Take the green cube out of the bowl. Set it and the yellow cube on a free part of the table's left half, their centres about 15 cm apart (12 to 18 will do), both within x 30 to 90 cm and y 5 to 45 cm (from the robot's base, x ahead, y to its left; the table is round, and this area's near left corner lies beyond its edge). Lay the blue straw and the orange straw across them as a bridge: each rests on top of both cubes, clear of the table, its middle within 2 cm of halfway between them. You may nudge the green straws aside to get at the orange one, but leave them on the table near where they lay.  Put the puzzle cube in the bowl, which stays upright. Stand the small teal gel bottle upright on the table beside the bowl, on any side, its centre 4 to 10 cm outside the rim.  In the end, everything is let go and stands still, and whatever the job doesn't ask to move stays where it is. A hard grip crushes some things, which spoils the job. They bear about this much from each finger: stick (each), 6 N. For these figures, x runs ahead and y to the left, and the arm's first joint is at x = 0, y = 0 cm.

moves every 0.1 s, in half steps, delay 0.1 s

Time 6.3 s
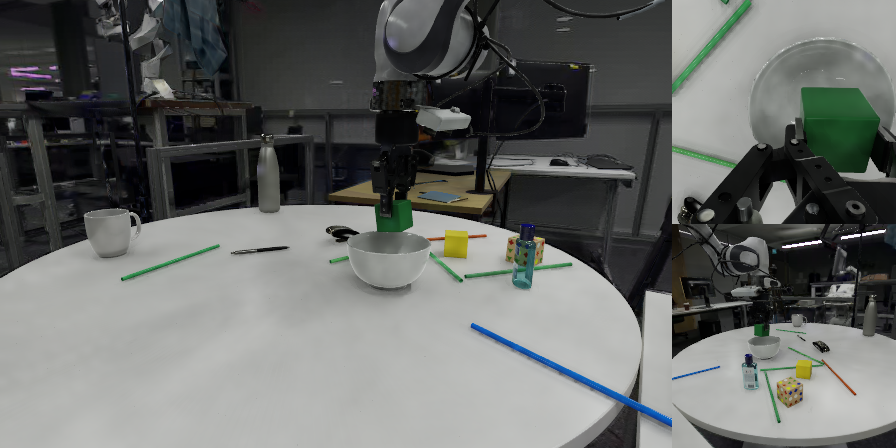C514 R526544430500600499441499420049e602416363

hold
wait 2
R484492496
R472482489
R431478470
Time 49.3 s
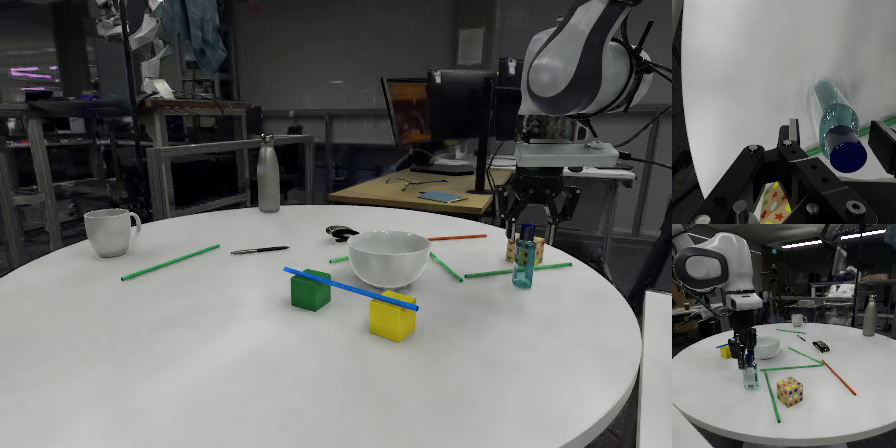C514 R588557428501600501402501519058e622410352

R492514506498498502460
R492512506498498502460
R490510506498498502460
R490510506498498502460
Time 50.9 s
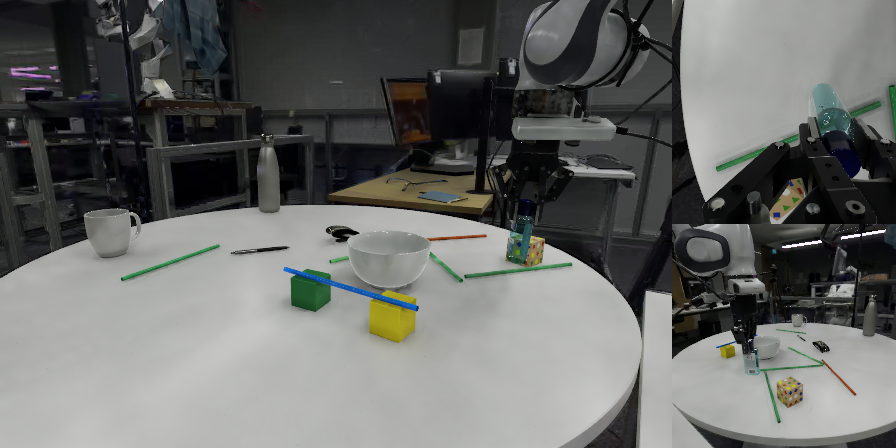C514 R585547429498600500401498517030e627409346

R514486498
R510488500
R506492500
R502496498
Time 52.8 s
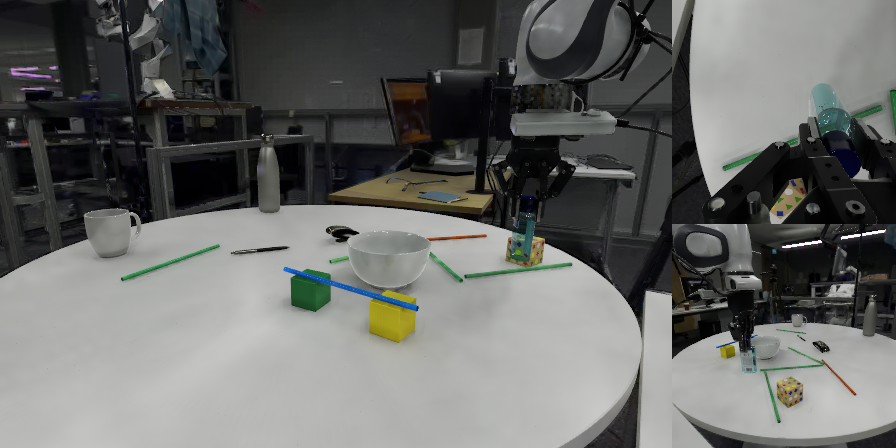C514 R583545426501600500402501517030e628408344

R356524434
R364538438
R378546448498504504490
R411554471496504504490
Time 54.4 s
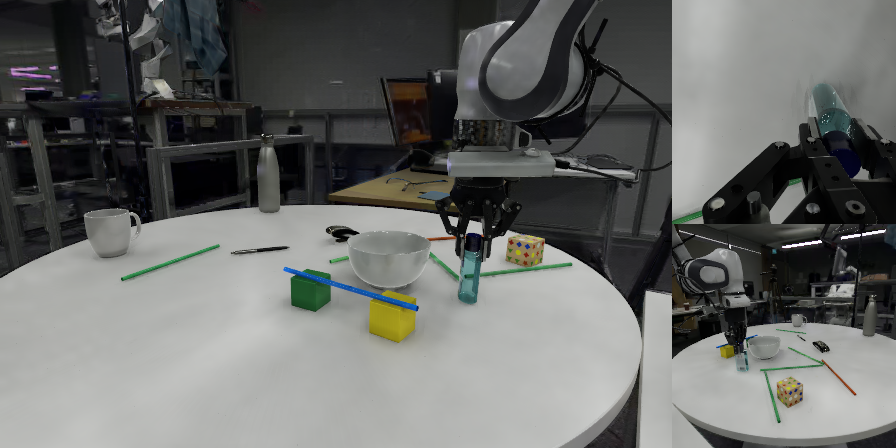C514 R556558412501600500402501518033e613411352

R492484502500500500521
R498450502500498500512
R502422500
R520406509498496498500
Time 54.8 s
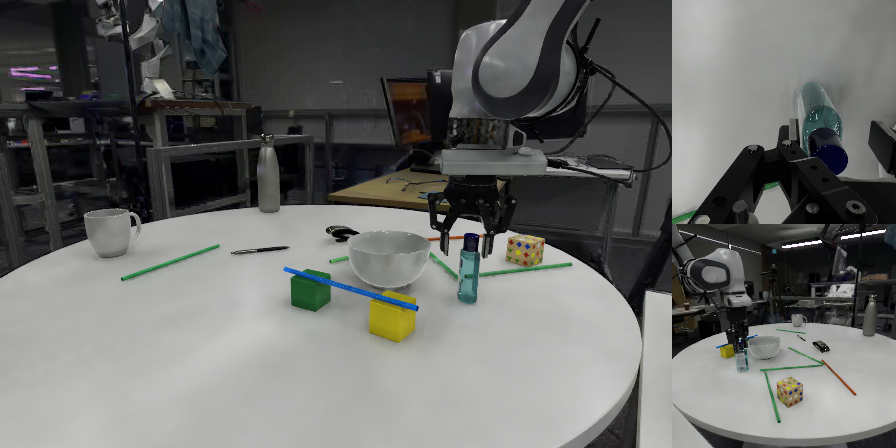C514 R554557413500600500402499518058e613411352

R537402517498492498500
R576424550500476498520
R612448581500462498520
R641476610500442496517
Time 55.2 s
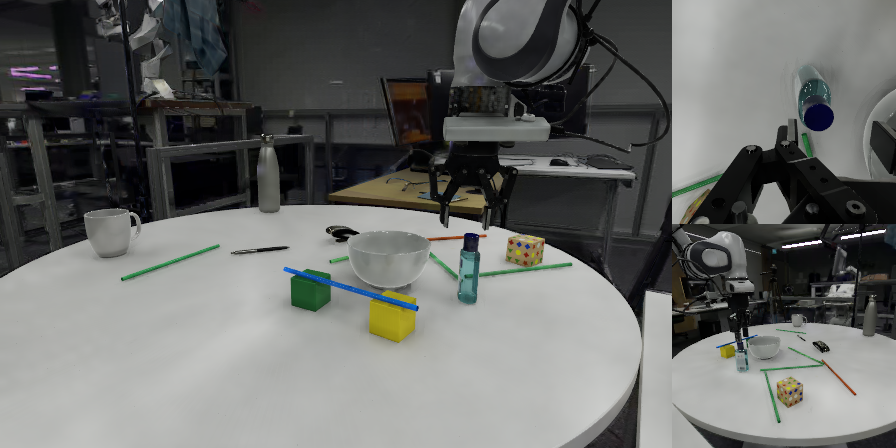C514 R556546417498600500401498513065e620409348

R654496625500430496508
R656510629498420494500
R652522631498416494500
R644538631498420494500
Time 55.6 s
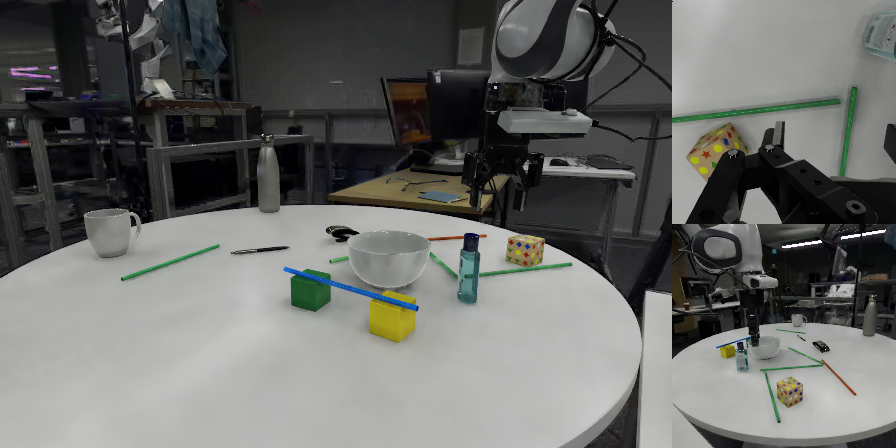C514 R576544435498600501402498481078e623409351

R636550630496424494500
R614564616498440496500
R597574601498452496500
R564572570498468496500
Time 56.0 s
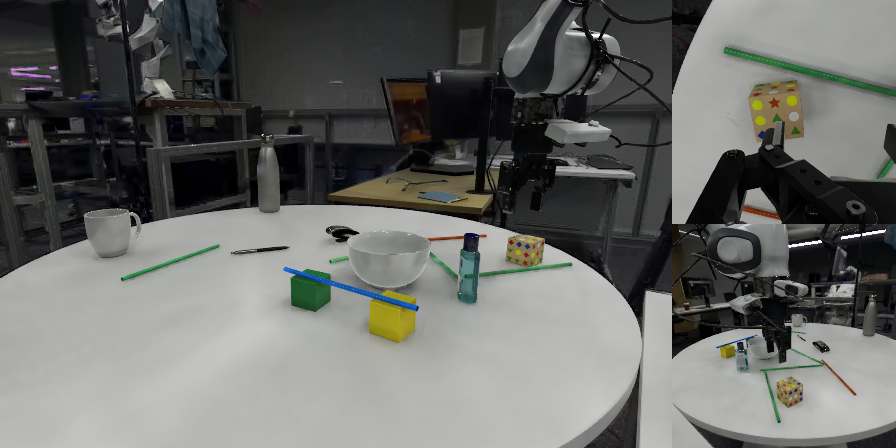C514 R595550453498600500414499449078e618412362

R541564547500480496500
R521540527500488498500
R511520516500492500500
R508504510
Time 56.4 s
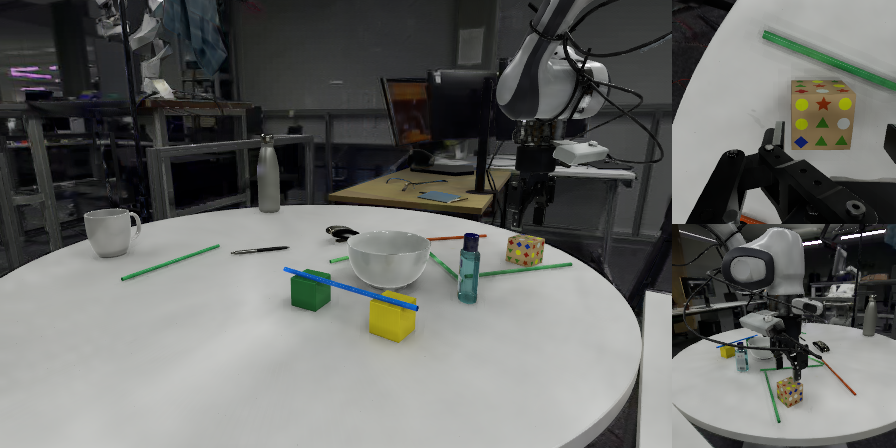C514 R601560459501600499419500441078e612417372

R508496508
R508494504
R510496502
R508496500
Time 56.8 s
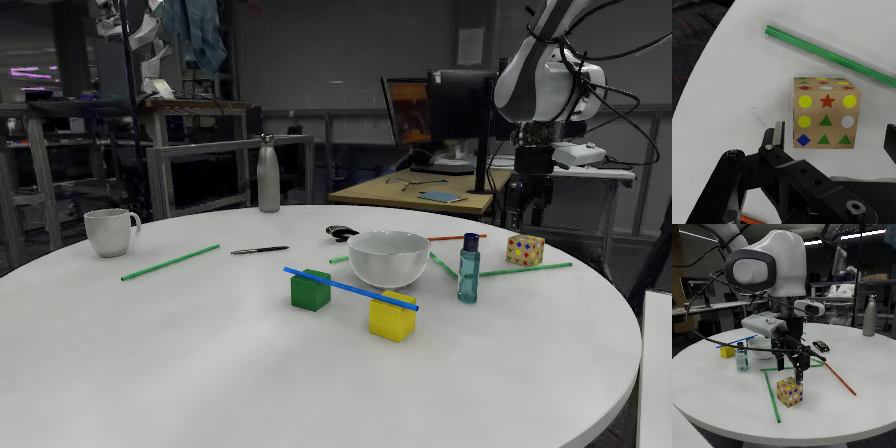C514 R601560460501600499420500440078e612417373

R506496500
R502496500
R498496498
R496496498
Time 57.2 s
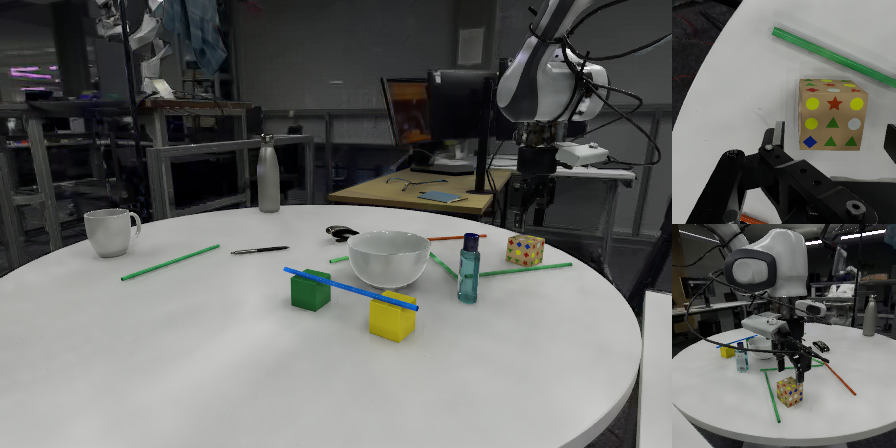C514 R602560460500600499420500440078e612417373

R496496496
R498496498
R500496498
R500498498
hold
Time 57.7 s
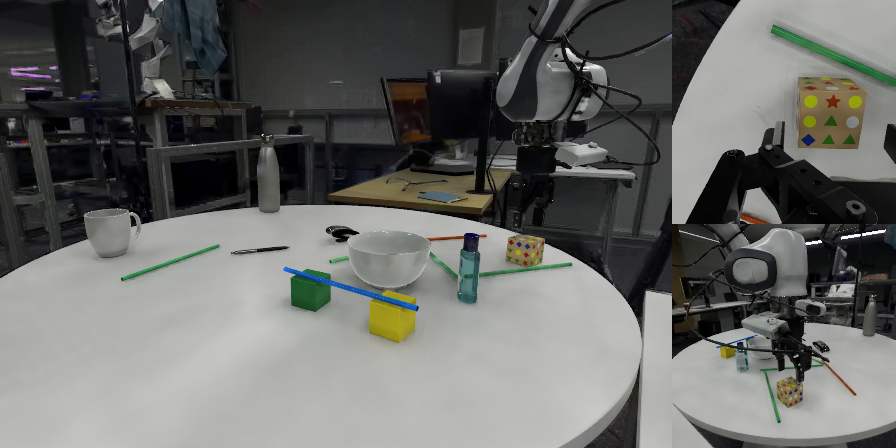C514 R602560461500600500421500439078e612417373

R500500496
R502500496
R500516496
R498534496
R498548496
R502562500
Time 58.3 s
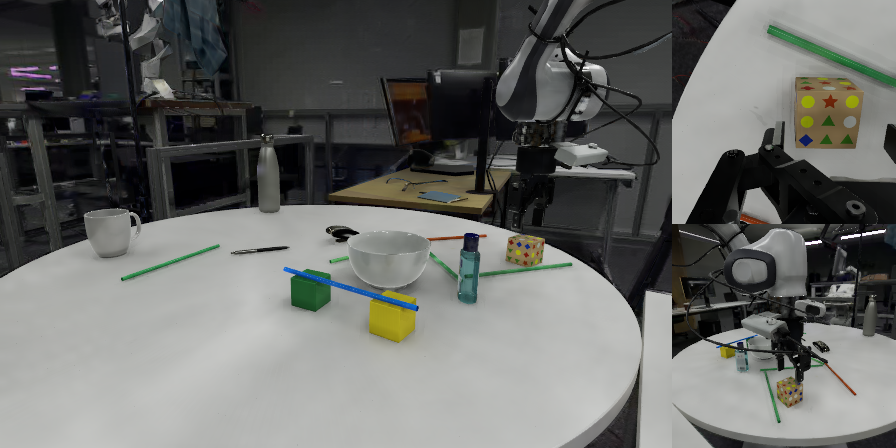C514 R601560460499600499420499440078e612418373

R506562504
R508556506
R506542508
R504528510
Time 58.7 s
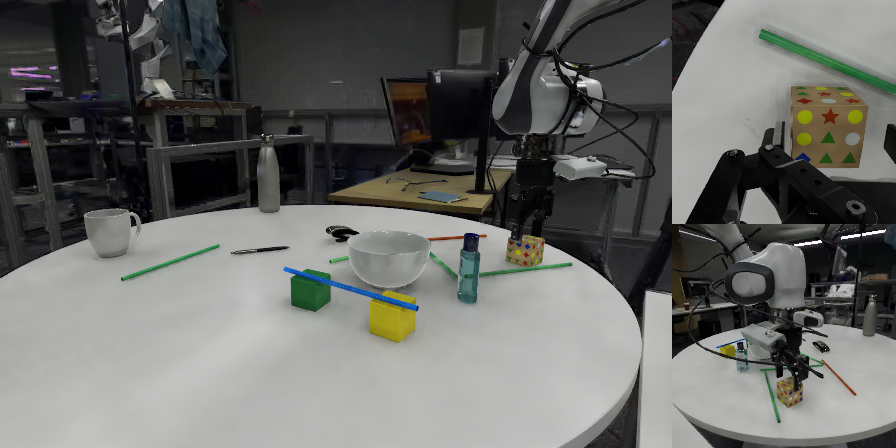C514 R601567459499600498420498440078e610420377

R504520510502498498460
R504516512502498498460
R504516512502498498460
R504514510502498498460
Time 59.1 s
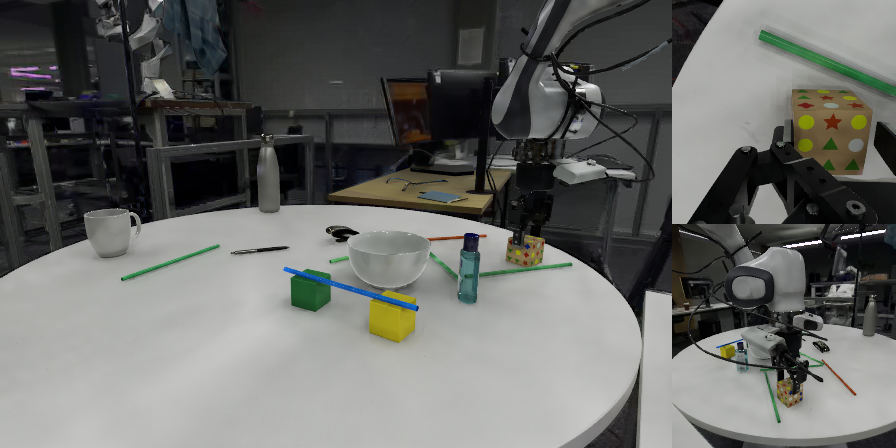C514 R601568459499600499420499440061e609420378

R502500508502498498460
R502488506502498498460
R502462504500500498460
R502436502500500498460
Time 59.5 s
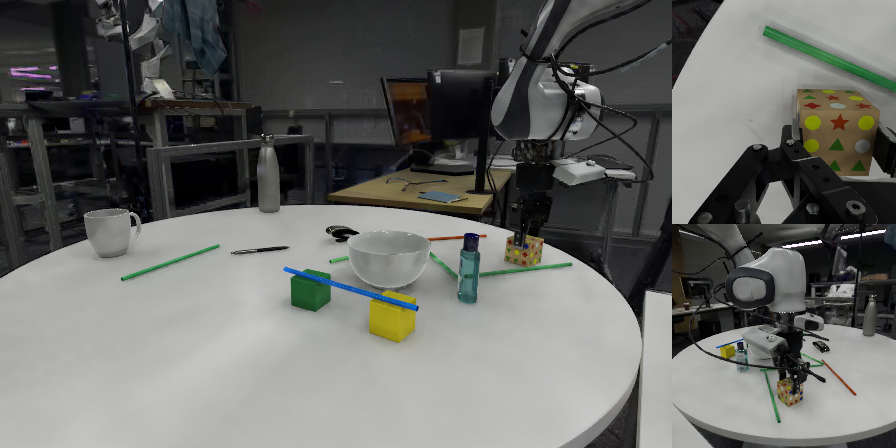C514 R601568460499600500420499439054e610421378

R502426500
R502422492
R500436484
R501454480
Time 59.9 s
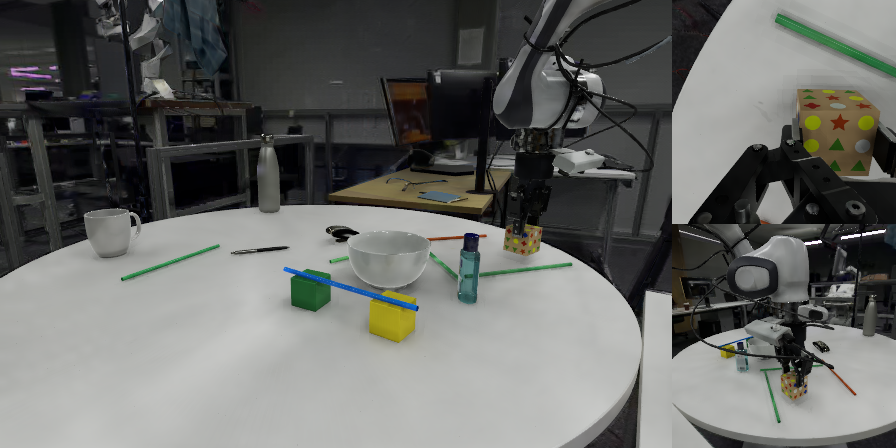C514 R602562463499600501421500438054e611419376

R503470478
R503480478496502496490
R505484476496502496490
R503484480
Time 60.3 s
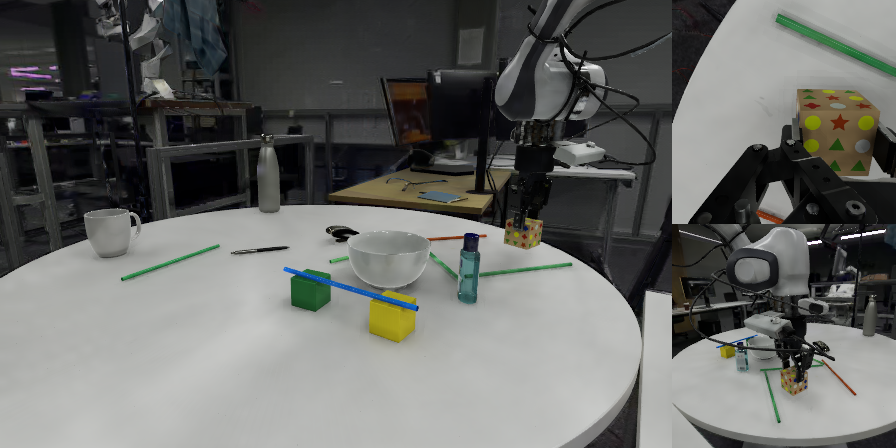C514 R602559462499600501421500438054e612418373

R500486484
R500490488
R502494494
hold
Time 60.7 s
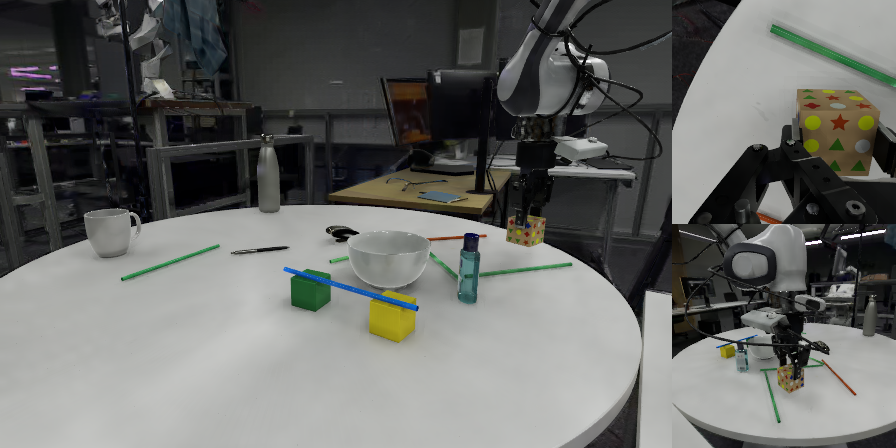C514 R602557460500600500421500439054e613416371

hold
R500504504
R500504504
R500504504
R500504504
R500504504
R500504504
R500504504
R500504504
R490488502
R480474497
R441456482
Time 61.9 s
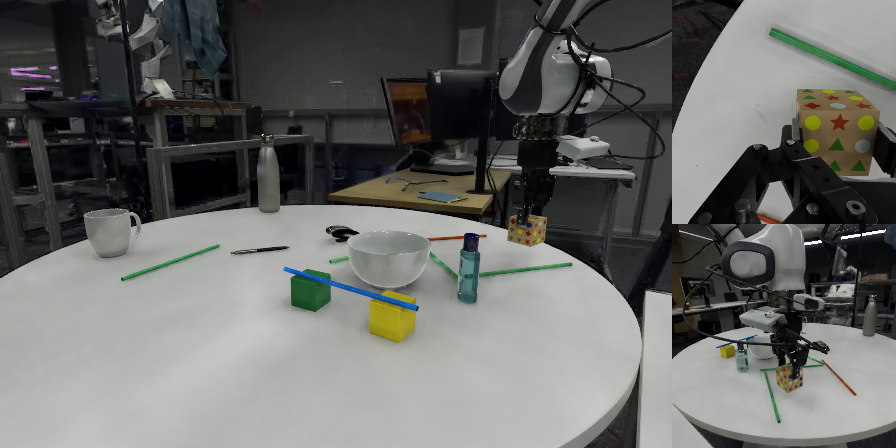C514 R602557460500600500421500439054e614416370

R403440467
R359432450
R334432437
R324440431
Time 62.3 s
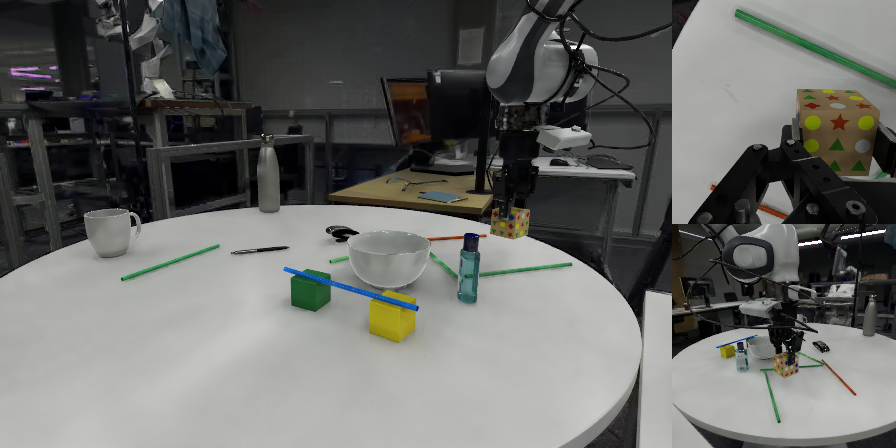C514 R588551456501600500421501439054e613414366

R326450429
R330458433
R332462435
R332468439
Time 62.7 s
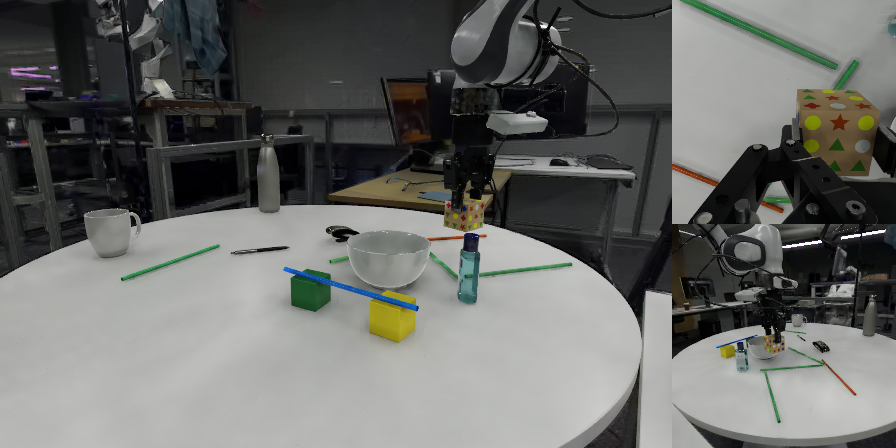C514 R560545445500600500421500438054e611413360

R330472441
R344486449
R359502458
R401520477
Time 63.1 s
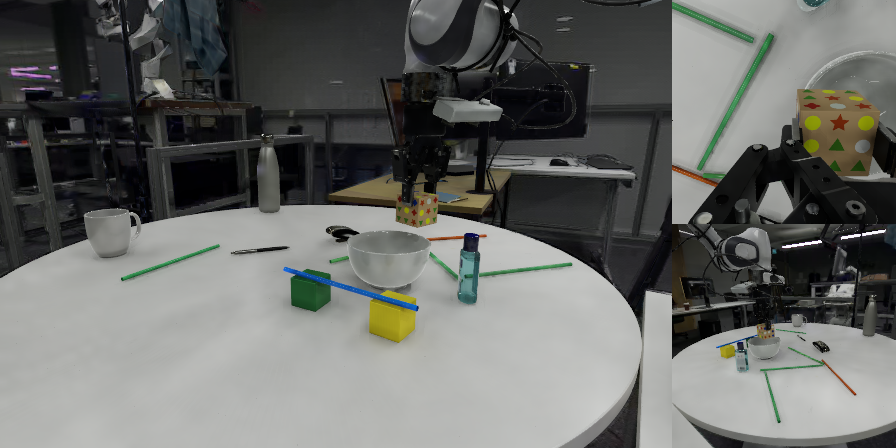C514 R535540434499600501421499438054e606414358

R434530490
R466526503
R482518507
R488508508
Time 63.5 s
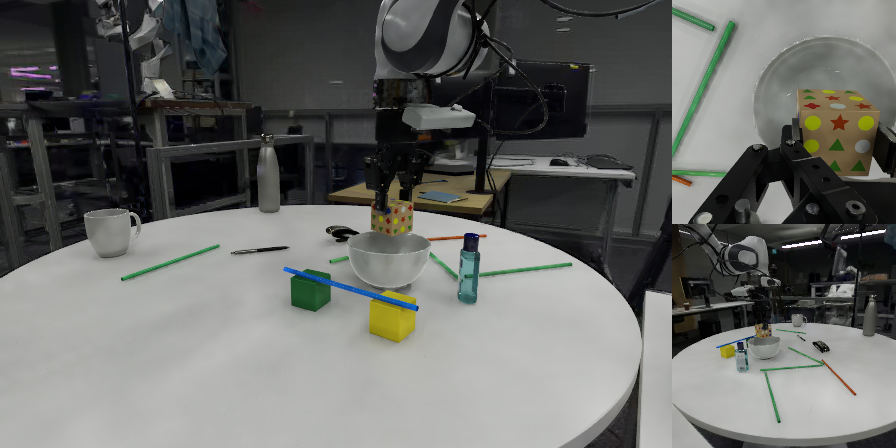C514 R526543431500600500421500438054e600416360

R490502506
R490498504
R492498504
R494500504
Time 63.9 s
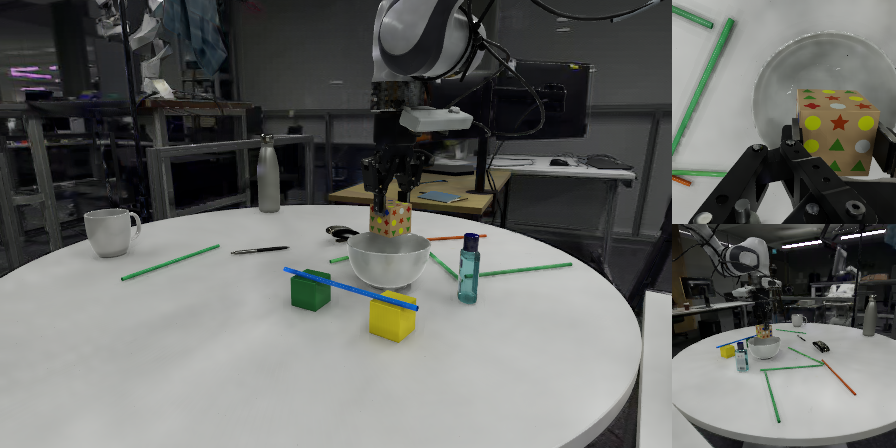C514 R525544432500600501421500439054e599417361

R496502500
hold
hold
hold
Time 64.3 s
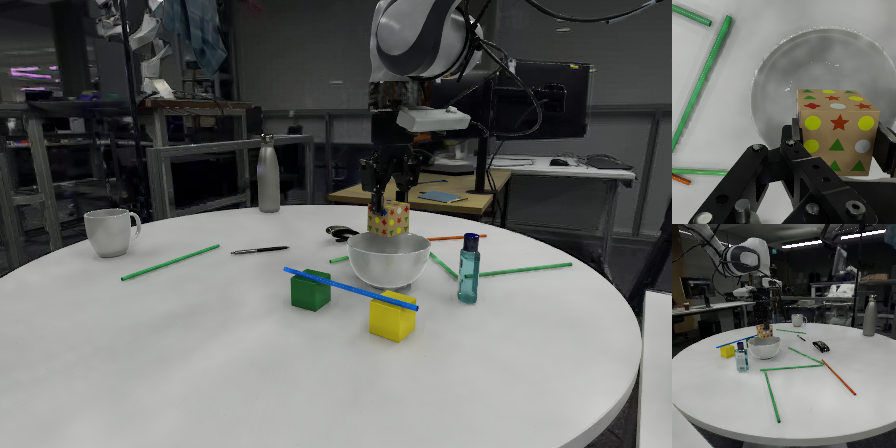C514 R525544432500600500421500439054e598417361

hold
hold
hold
hold
hold
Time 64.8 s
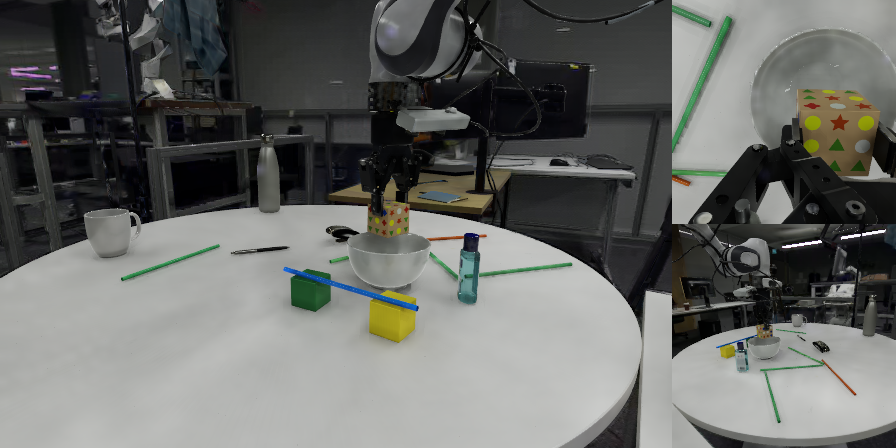C514 R525544432501600500421500439054e598417361

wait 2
R500516500
R500534500
R500570500
R498602500
R496610502
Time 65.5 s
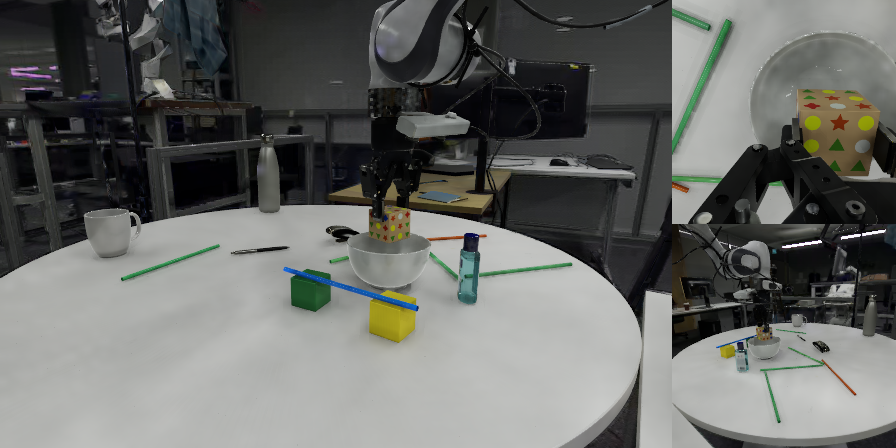C514 R525548432502600499421501439054e596418362

R496606502
R498582504
R496560506
R496538506502498506490
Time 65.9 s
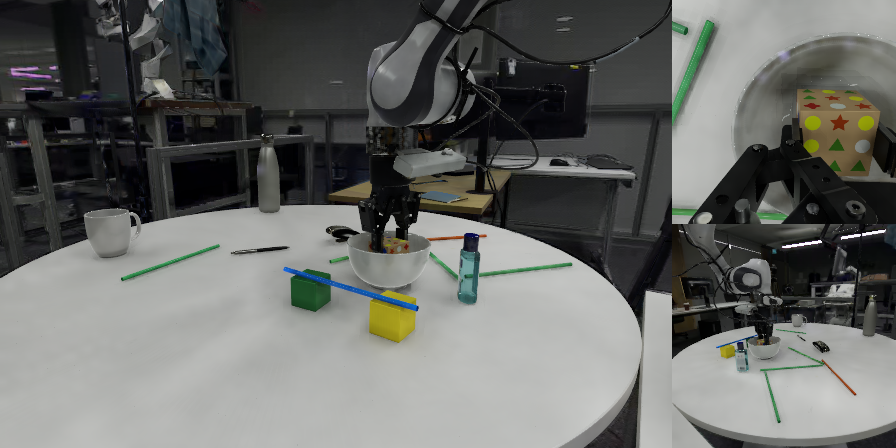C514 R525562431503600499420502440054e590423367

R494526506502498506490
R494516506502496506490
R494510506502496506490
R496510508502496506490
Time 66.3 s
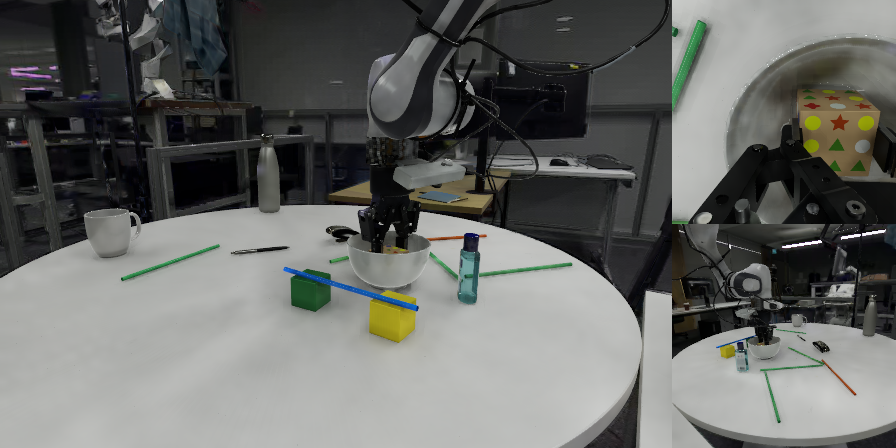C514 R525566431502600499420501440054e588425368

R496510508502496504490
R496510508504496504514
R496510508504496504514
R498498506502498504514
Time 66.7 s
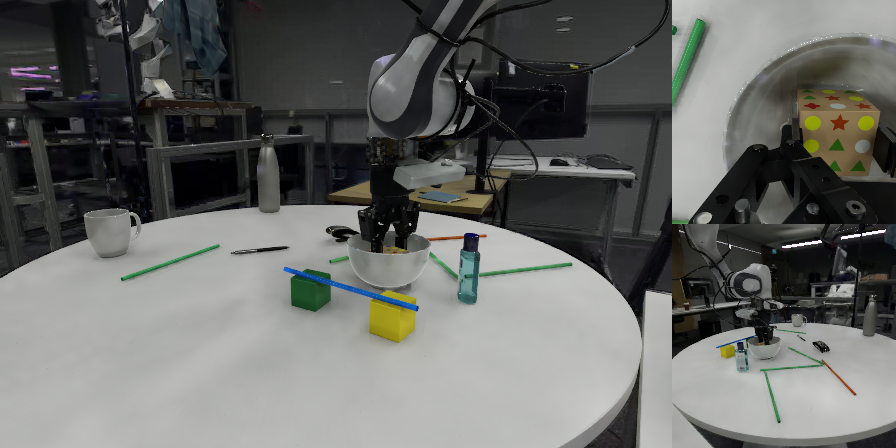C514 R525566431502600499420501440057e588425368

R502484502502498502508
R504448500
R502414500
R514396510500496500500
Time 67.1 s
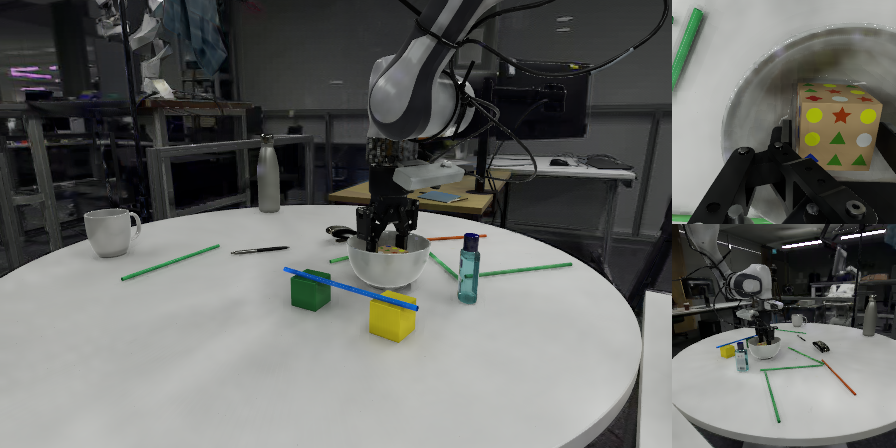C514 R524565432500600500421500439068e589425368

R529392519498492498500
R560414558498478496460
R585442595500464494460
R606472627500444494460
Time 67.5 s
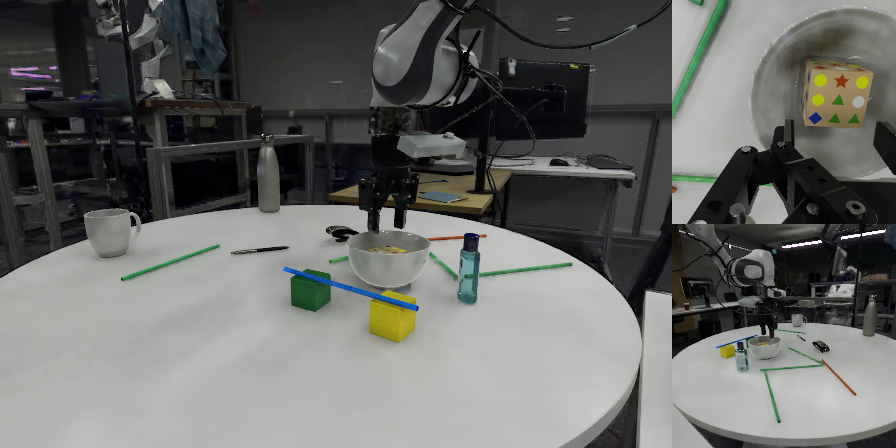C514 R525553438498600500424498435060e594421367

R614494646500430494469
R613510654498418494478
R605522657498412494487
R595530657496410494500
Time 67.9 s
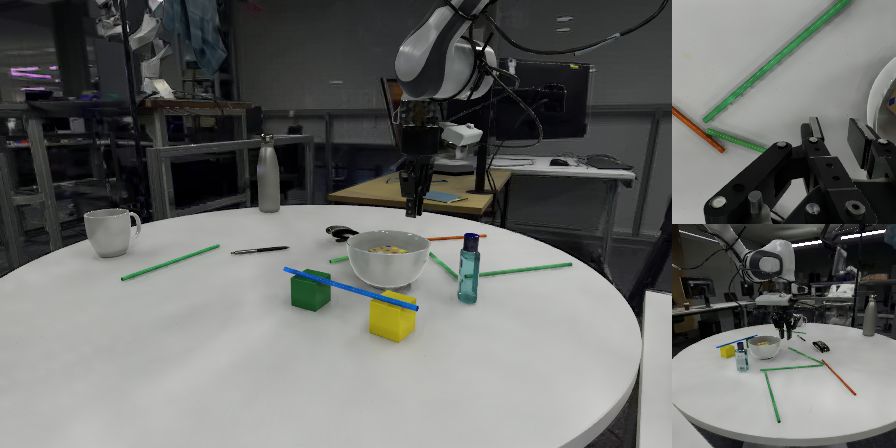C514 R543551460498600501451500413026e598423374

R587534657496408494500
R583542655496414496500
R581548657498420496500
R572558638498436496500
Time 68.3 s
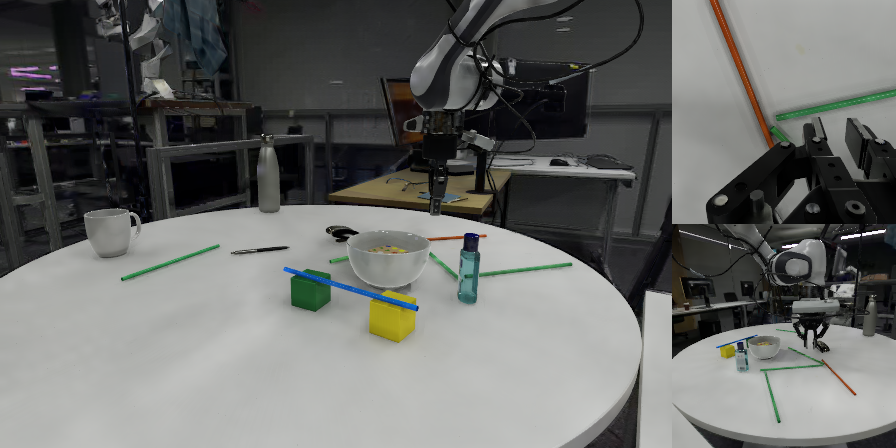C514 R559556483498600501493501400024e600431388

R560566622498450494500
R535562581496468494500
R514554550496480494500
R499532526496488494500
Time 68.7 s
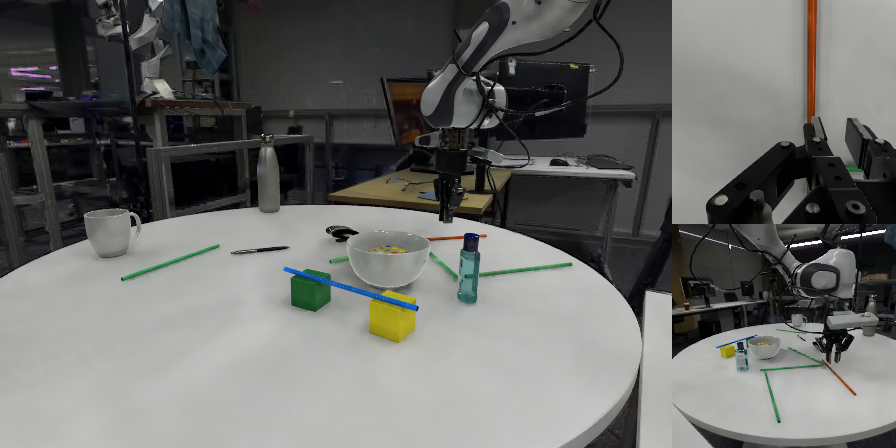C514 R569565499497600501516501401024e603442400

R494512512498492494500
R496496506498496494500
R500488502498496494500
R504488500498498492500
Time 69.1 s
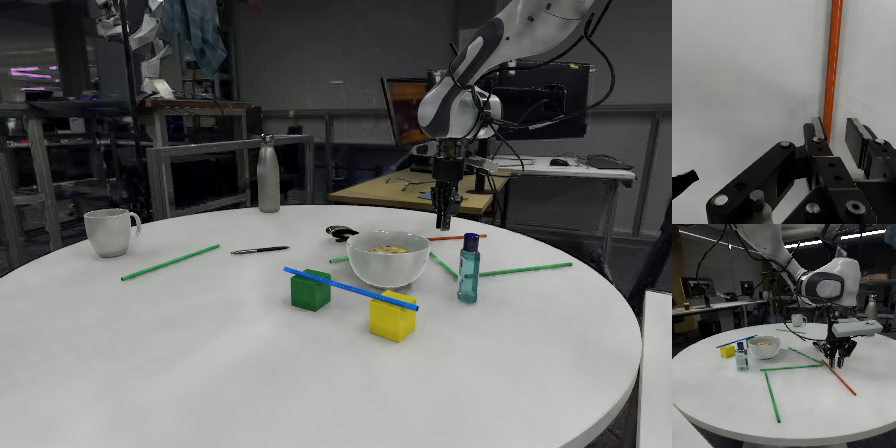C514 R568569502497600500519501402024e602446403

R506490498498498492500
R504492498498500494500
R502496496
hold
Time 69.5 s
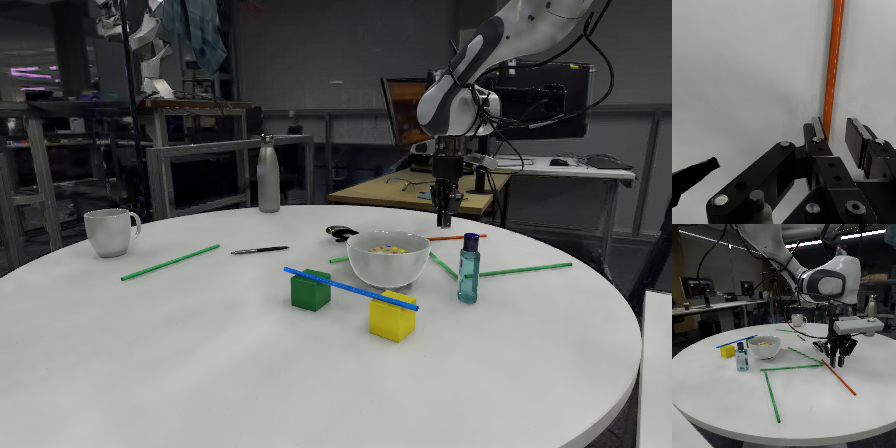C514 R569568502499600500521500402024e602446403

hold
hold
hold
hold
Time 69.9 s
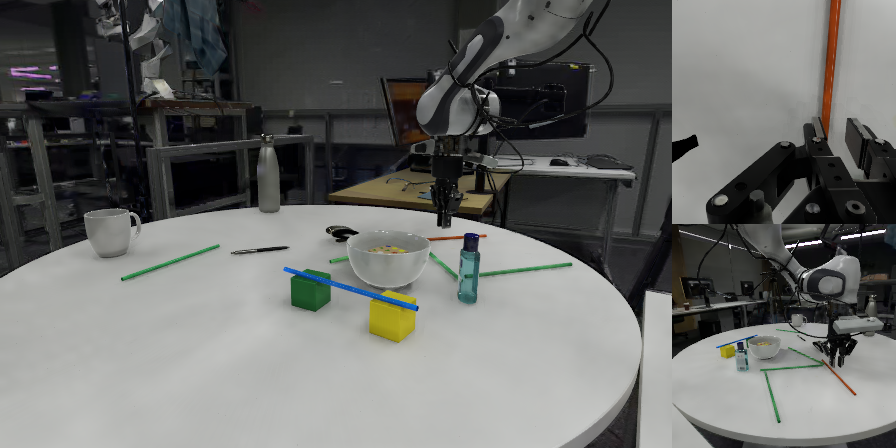C514 R569568502500600499520499402024e602446403

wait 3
R502512500
R502526500
R502538500
R502546502
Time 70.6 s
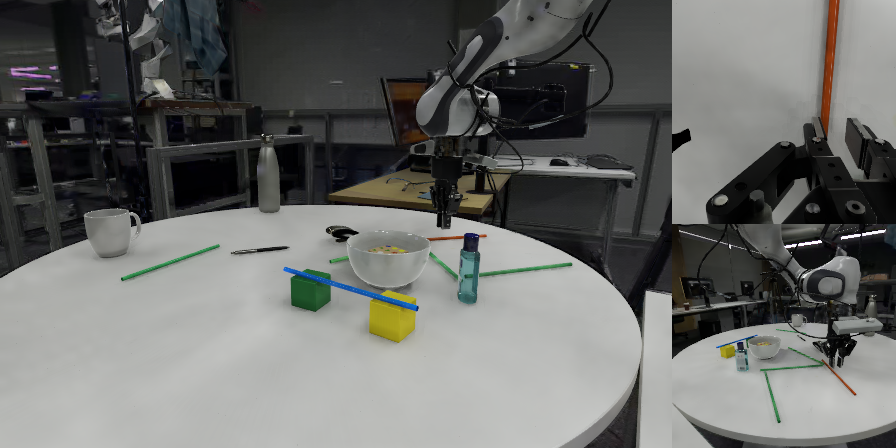C514 R568569501500600499520499402024e602447403

R500542506
R498538510
R496528514
R496522514
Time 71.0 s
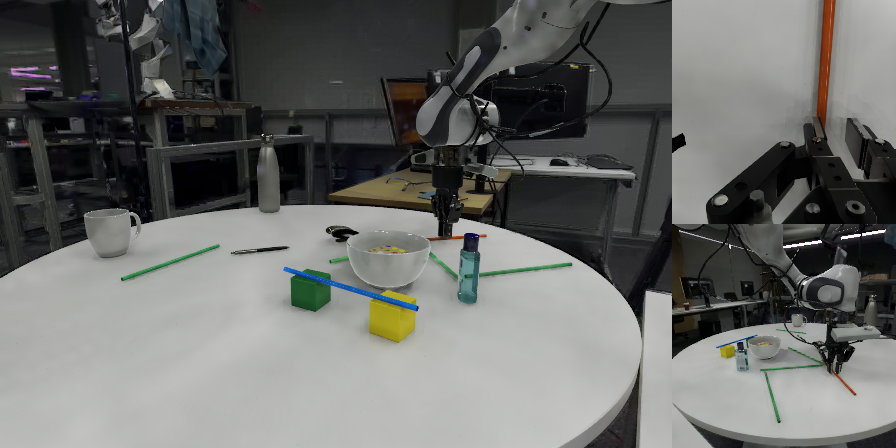C514 R569575500501600497520497402024e602449404

R494514516506498502500
R494510516506498502500
R494508516
R494508516
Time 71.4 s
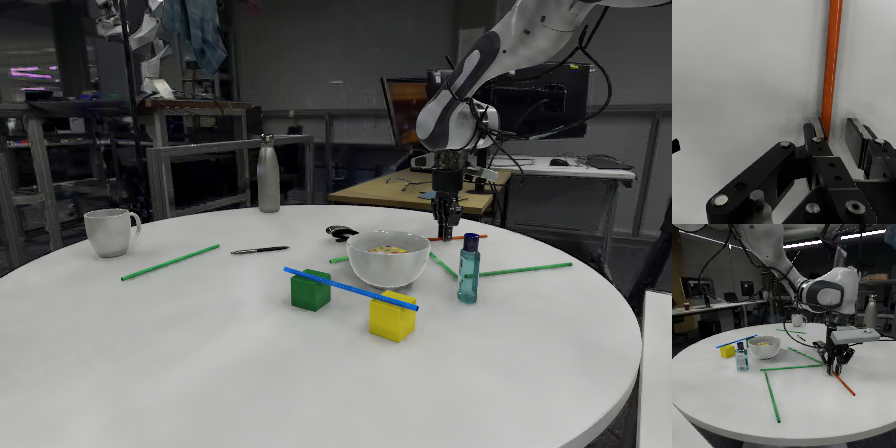C514 R569576500501600497520497402024e601450405

R494508514504500502483
R496510512504500502483
R496508508502500502486
R498506504
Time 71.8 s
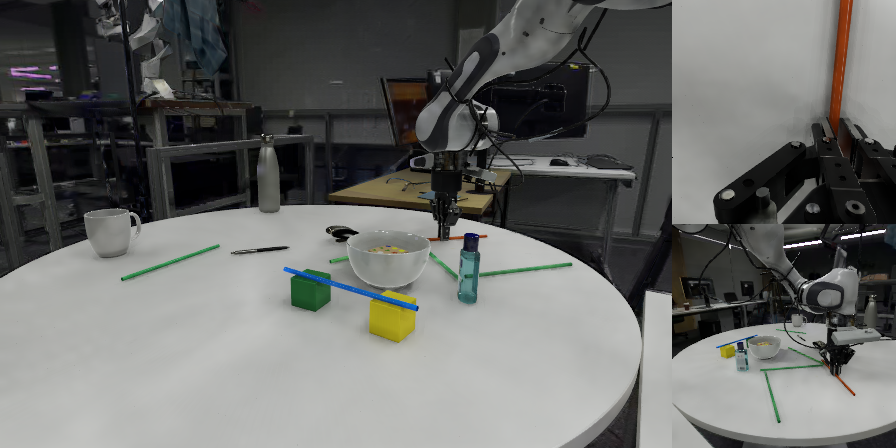C514 R569576502501600499520499402009e601450405

R500494500
R500484500
R500462498
R500440498
R502432494
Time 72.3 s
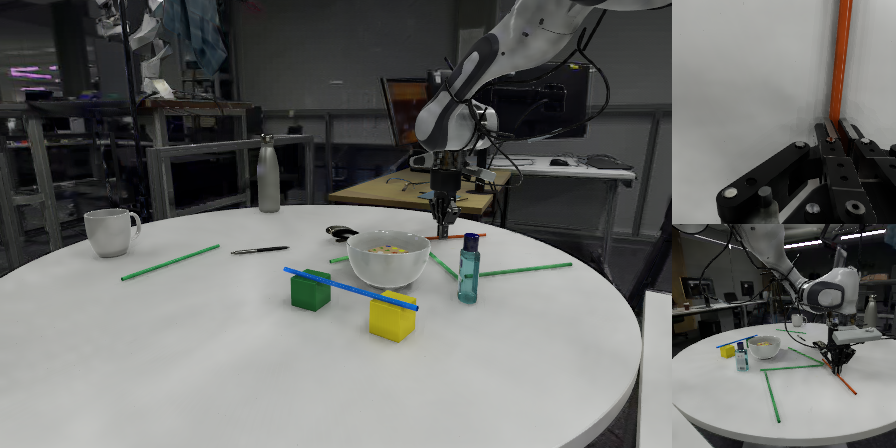C514 R568575503500600501520501402007e601450405

R504430488
R507444482
R509460480
R511472478
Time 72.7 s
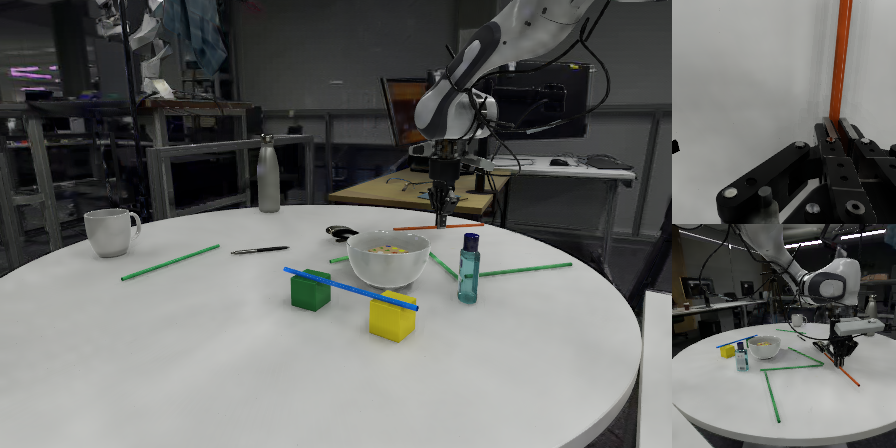C514 R567569505499600502520502402007e602448404

R511480478
R511480478
R511480478
R509480480
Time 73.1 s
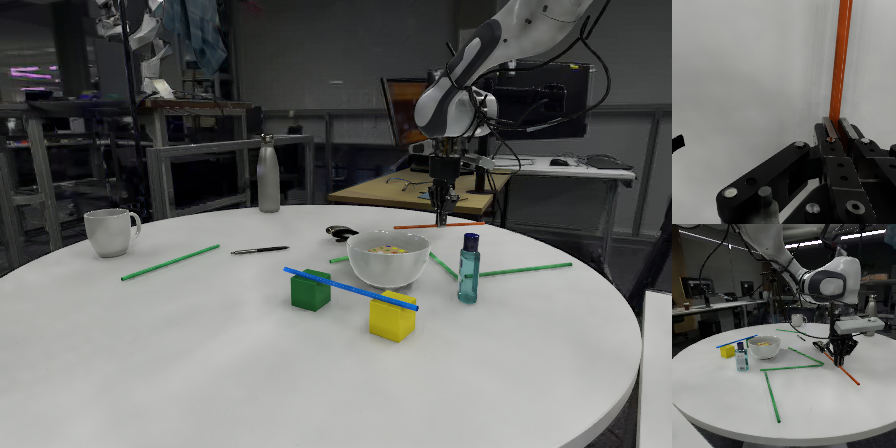C514 R567568504500600501520501402007e602447404

R508484484
R508490488
R506498492
R502502494
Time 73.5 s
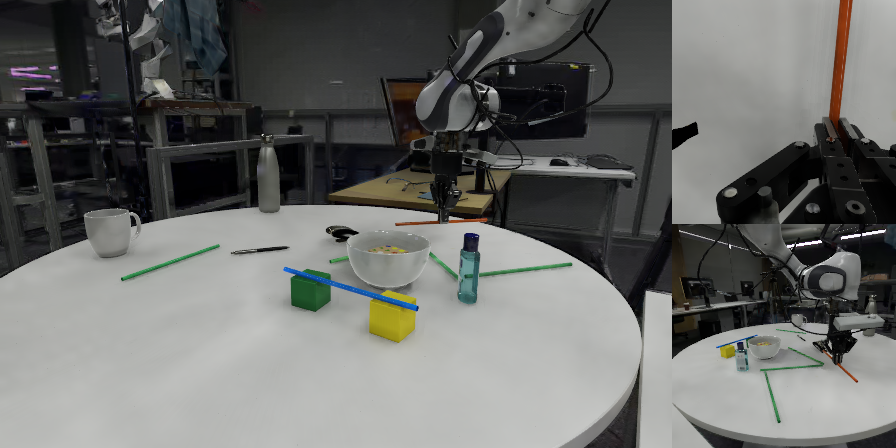C514 R568566502500600499520499402007e602446403

R500504498
R498504502
R496502504
R496502506
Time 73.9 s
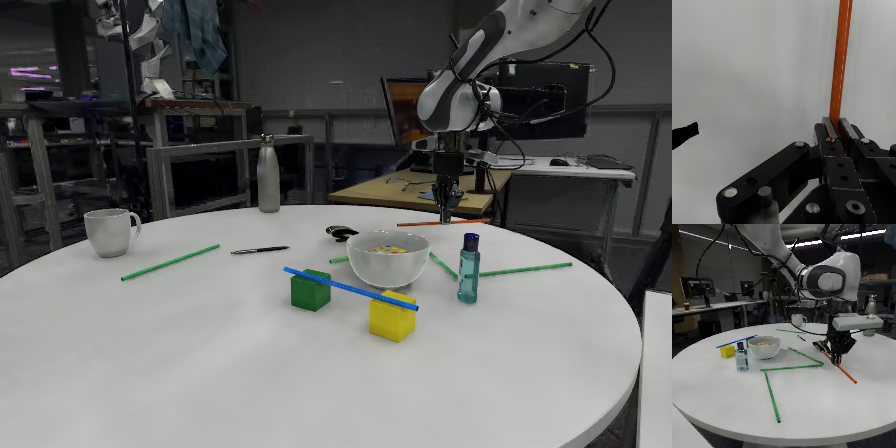C514 R569566501500600499520499402007e603445402

R496502506
R498502506
R498502506
R498502506
R498502506
R498484504
R498466502
R490426488
R483390471500504500500
R462372429498510498500
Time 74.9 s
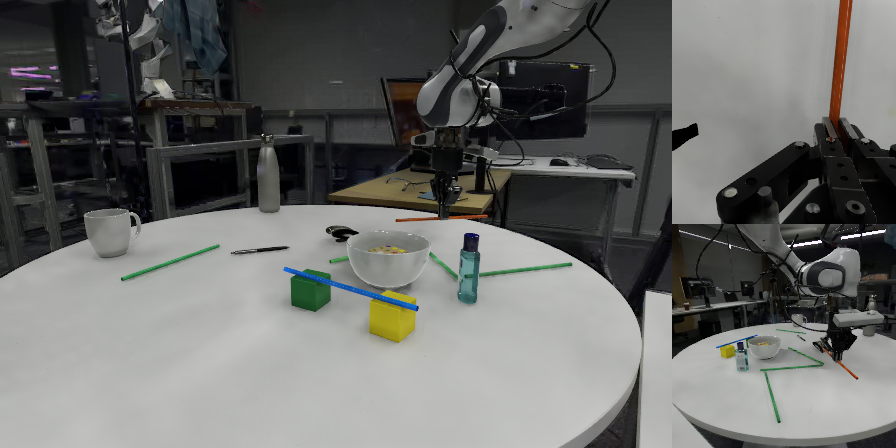C514 R568561502499600501520501402007e603443400

R447370388496518498500
R431396350496526496500
R421424323496532496500
R420456311496540496500
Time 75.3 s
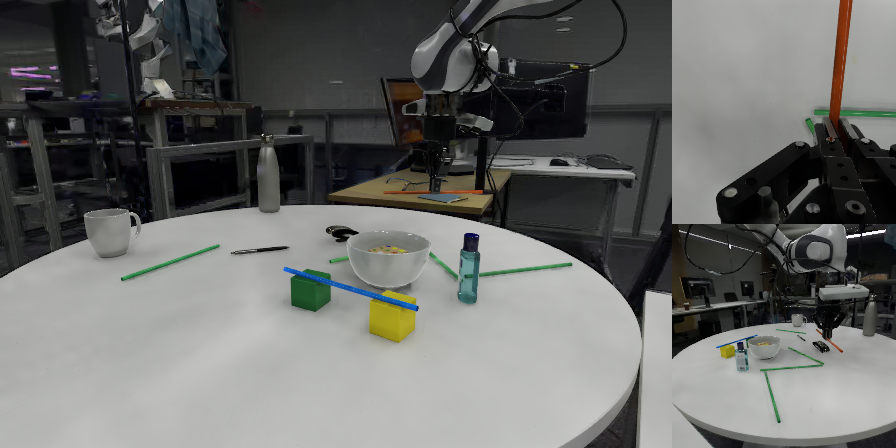C514 R558544492499600501512502401007e603432390

R422478309496544496500
R426492316498548498500
R425496324500550498500
R425498328502552498500
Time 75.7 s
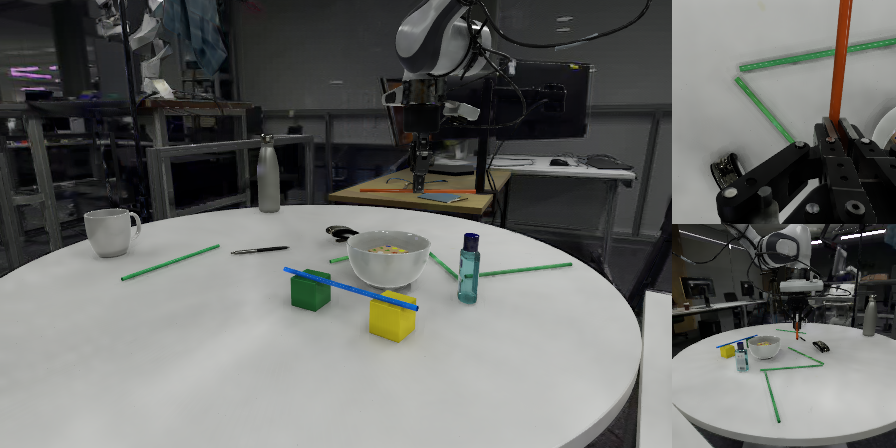C514 R543540465500600499492499400007e602422376

R425494332502554500500
R423494334502554500500
R423492336502552500500
R423498338502550500500
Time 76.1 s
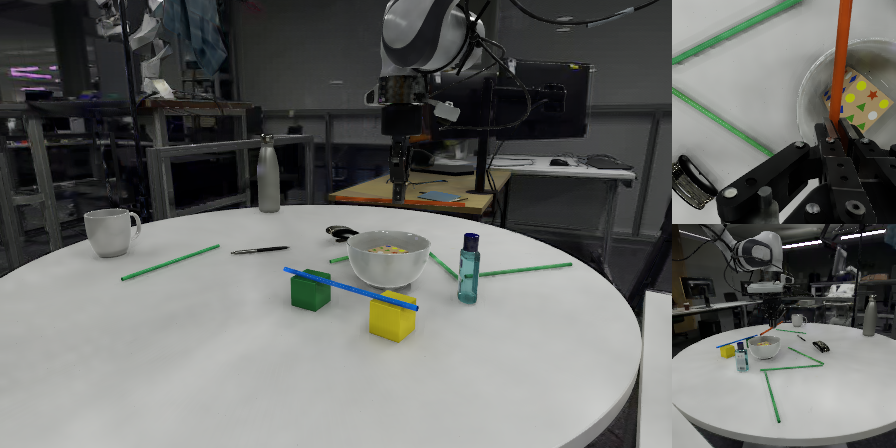C514 R529541440500600498468499405007e601418366

R421504339502548500500
R423522346502542500500
R423536350502538500500
R440560380502530498500
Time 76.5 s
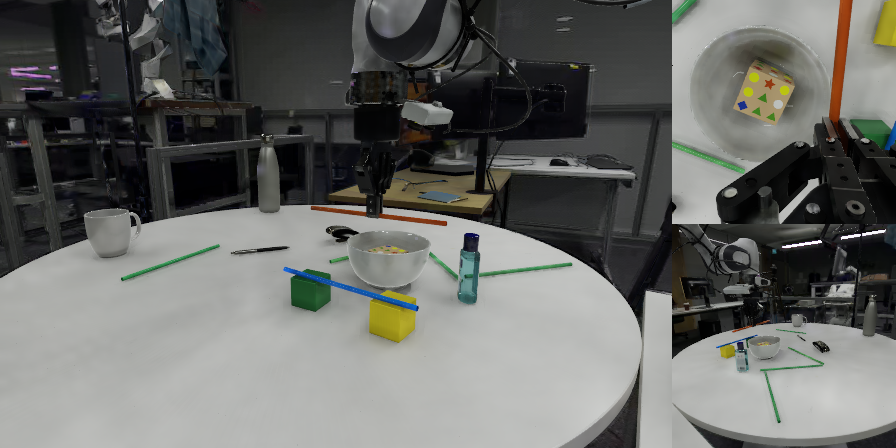C514 R515542415500600499449499414007e600416359

R453578410502524498500
R473578453502516498500
R485572484500512500500
R494548502500508500500
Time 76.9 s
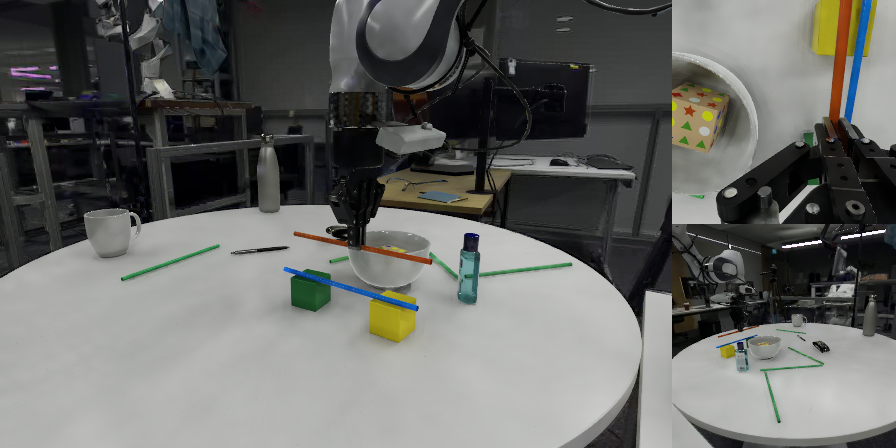C514 R508551400500600500441500419007e595417357

R496528508500506500500
R496512508
R498504508
R498502508
